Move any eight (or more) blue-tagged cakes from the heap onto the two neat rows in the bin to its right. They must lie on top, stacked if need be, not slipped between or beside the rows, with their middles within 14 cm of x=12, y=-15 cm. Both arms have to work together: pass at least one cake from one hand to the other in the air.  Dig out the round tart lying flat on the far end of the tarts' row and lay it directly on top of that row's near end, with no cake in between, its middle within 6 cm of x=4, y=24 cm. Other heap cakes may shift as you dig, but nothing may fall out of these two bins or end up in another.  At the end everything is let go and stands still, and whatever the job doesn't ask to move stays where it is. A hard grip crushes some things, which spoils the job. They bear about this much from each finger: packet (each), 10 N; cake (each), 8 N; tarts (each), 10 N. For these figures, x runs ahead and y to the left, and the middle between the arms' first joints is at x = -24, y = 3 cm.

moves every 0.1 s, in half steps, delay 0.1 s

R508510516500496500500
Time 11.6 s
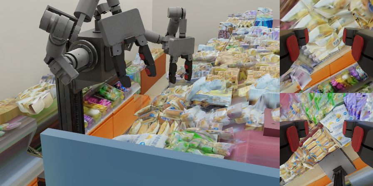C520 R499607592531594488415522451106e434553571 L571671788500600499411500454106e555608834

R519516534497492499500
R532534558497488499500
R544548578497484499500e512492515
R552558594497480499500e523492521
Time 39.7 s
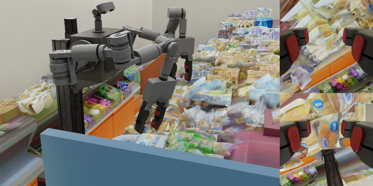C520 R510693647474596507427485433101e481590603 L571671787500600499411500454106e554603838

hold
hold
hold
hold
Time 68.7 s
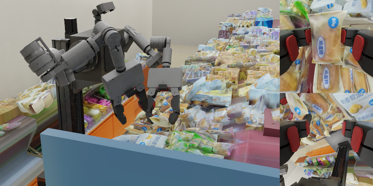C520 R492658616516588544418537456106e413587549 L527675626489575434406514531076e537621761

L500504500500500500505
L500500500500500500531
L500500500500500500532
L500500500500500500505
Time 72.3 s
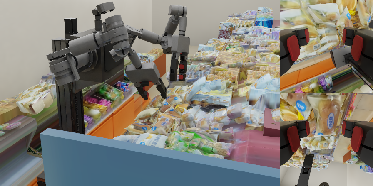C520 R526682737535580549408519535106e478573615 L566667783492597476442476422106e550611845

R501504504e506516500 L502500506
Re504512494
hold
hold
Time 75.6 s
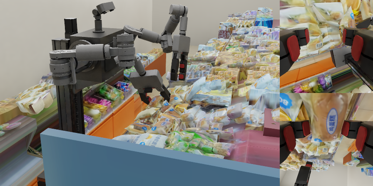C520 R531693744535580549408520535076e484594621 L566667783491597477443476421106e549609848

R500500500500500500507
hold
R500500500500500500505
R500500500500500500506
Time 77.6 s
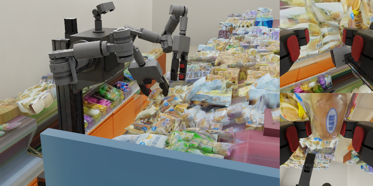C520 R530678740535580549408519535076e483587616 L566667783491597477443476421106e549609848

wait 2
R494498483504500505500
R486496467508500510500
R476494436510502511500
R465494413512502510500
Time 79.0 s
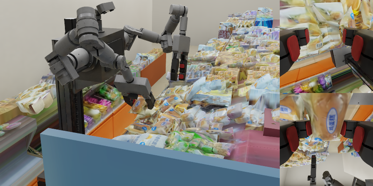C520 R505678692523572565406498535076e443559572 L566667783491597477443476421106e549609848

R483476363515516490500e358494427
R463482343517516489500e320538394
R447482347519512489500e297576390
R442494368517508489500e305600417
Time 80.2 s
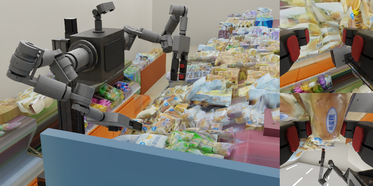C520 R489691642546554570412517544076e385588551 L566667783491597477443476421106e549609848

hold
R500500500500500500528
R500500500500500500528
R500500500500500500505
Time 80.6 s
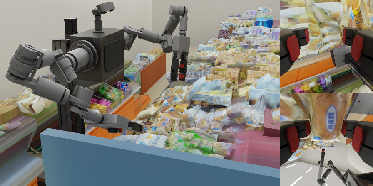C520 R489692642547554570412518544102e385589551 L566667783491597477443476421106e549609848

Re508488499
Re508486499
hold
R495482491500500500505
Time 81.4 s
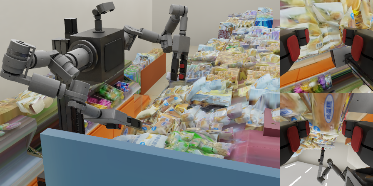C520 R486681640545555571411520541106e383583553 L566667783491597477443476421106e549609848

R516470577473456491500e631404492
R521488592469450492500
R523494592469450492500
R532496591474454493500
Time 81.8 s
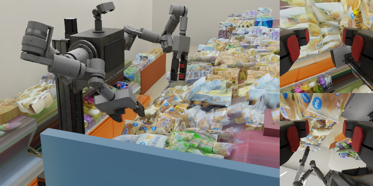C520 R490676658525568569405531503106e408567557 L566667783491597477443476421106e549609848

R537500593474456493500
R542504589471454491500
R542506585469450492500
R549506586469448492500
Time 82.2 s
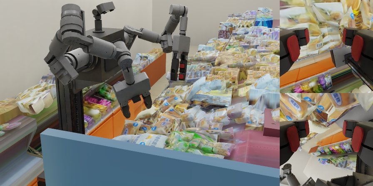C520 R499676674510579561411534470106e438556572 L566667783491597477443476421106e549609848

R549510586467448493500
R555510584467448493500
R558510583469448492500
R551518575472452493500
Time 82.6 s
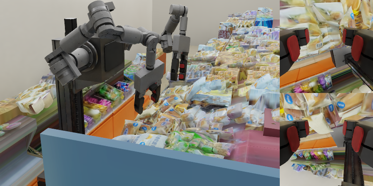C520 R515677694495592539434526429106e466558606 L566667783491597477443476421106e549609848

R547526564475456495500e564584673
R523536545484474497500e541572604
R498546529496492501500
R494526513
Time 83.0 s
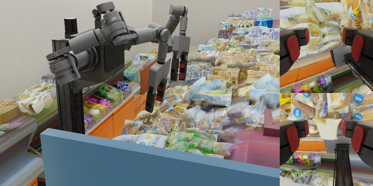C520 R521684703490596527450519416106e477569630 L566667783491597477443476421106e549609848

R494508507
R496500506
R495500504
R495500504
R495500504
R497500503
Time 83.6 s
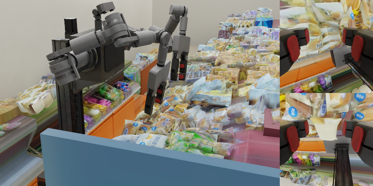C520 R520685704490596528449519416106e478571630 L566667783491597477443476421106e549609848

hold
hold
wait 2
R497508503
R496514506
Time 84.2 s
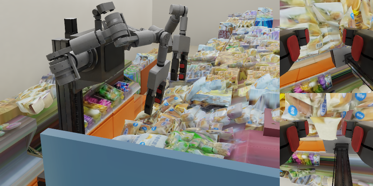C520 R521685704490596528450520416106e478571630 L566667783491597477443476421106e549609848

R495514508
R492514507
R494516507e511524490
R496516506e513530489
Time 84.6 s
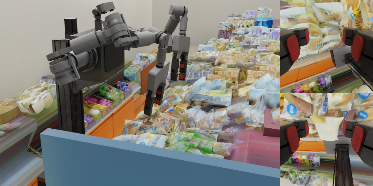C520 R519688706490596528450520415106e478572630 L566667783491597477443476421106e549609848

R498516505
R496516506
R498514505
R500512504e509524495
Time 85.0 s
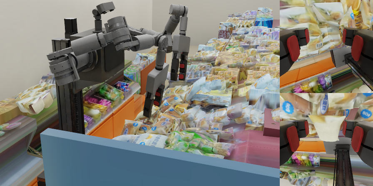C520 R519691707490596528450520416106e480576628 L566667783491597477443476421106e549609848

R499512503e510528492
R499510503
R499510503
R499510503
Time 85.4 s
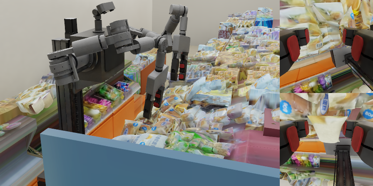C520 R518694708490596528450519416106e481580628 L566667783491597477443476421106e549609848

R498512501
R499512503e508524497
R499510503e508528497
R498510505
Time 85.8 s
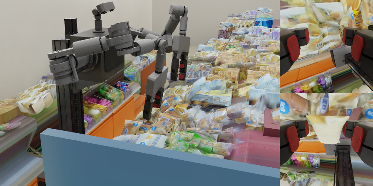C520 R518696709490596528450520415106e482582627 L566667783491597477443476421106e549609848

R499506503
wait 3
R500504500
R500506500
R500504500498500501469
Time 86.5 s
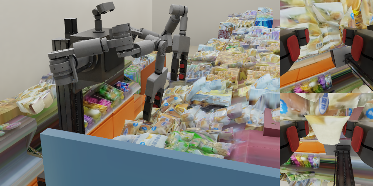C520 R518697709490596528450519415106e482584627 L566667783491597477443476421106e549609848

R500500500498500501469
R498500501500498500508
Re502506493
hold
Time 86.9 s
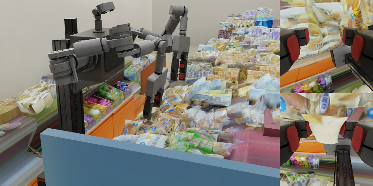C520 R518697709490596528451519415076e482584628 L566667783491597477443476421106e549609848

hold
hold
hold
hold
hold
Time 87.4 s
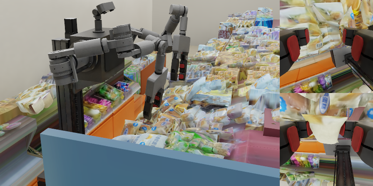C520 R518697709490596527451519415076e483585628 L566667783491597477443476421106e549609848

hold
hold
R499488498
R501474497
R500462494
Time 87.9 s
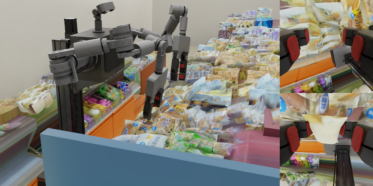C520 R518696709490596527451519415076e482584628 L566667783491597477443476421106e549609848

R498454494
R500440494e497484491
R501430491e495482493
R501442491
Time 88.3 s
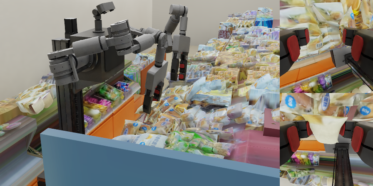C520 R518683707489596527451519415076e481580627 L566667783491597477443476421106e549609848

R501460491
R499480498
R498496501
hold
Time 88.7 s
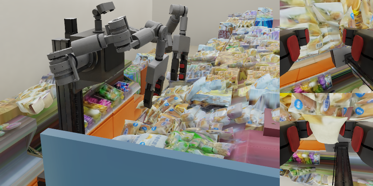C520 R518678706490596527451519415076e480577627 L566667783491597477443476421106e549609848

hold
R498500484496504501500
R494500468494506502500
R489502440489508506500
R485502420485510510500 Le494490513
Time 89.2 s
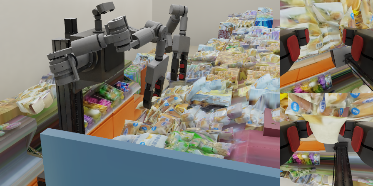C520 R517678701489596524448515416076e480576626 L566667783491597477443476421106e549609848

R480502401481514511500 Le495488515
R478502389479516512500e501506474
R482512400481514511500e506516481
R485522418485512510500
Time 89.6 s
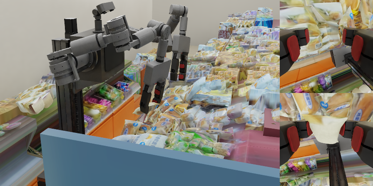C520 R513679677482598510438497421076e480577622 L566667783491597476443476422106e549608849

R490532455491506505500
R497538482
R500532496 L499500496499510503500
R500526500 L497502492500518504500
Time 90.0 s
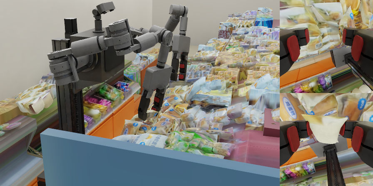C520 R512685671480598507436492423076e481579619 L566667783491597476442475422106e549608848

R500514500 L496502484500530504500
Re504514494 L496504478497542503500
R500500500500500500522e505514496 L495504476497550503500
R499500498500500500522 L495504474497554503500
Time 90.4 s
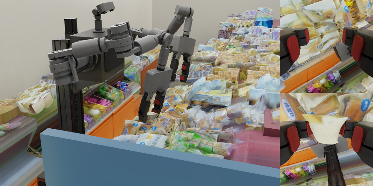C520 R512688671480598507436493424091e482582618 L565668779480596479422472444106e553607839

L493504470494556502500
L494504472492556503500e514482450
L494504472492556503500e513480448
L494504472492556501500
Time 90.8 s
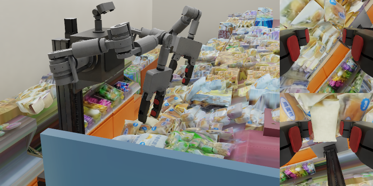C520 R512688671480598507436493424088e482582618 L563669772471594485407468483106e556604827

R502480499500500500505 L494504472492556501500
R504462499 L494504472492556501500
R508436497500500500513e496480523 L493506470491556499500
R513414495500500500517e493472539 L494506472491556499500
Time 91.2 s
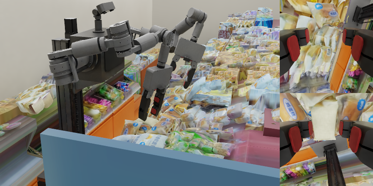C520 R513680671480598508436493424104e481580618 L562670766466594492409469526106e558602815

R513434495506524498500 L495504474491556499500
R509460497511548496500 L495504474490556497500
R511470494514554497500 L495506476490556495500
R512470493514554497500 L494506479490556495500
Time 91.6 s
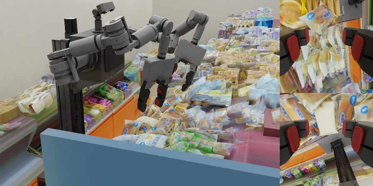C520 R515669670485597518417498444106e478575609 L560671760466594500427474564106e557601803

R513468495514554497500 L493506475492556495500
R515468494516556496500 L493508470492556495500
R515468494513556495500 L494512468492556495500
R515468494513556495500 L494514468491556493500
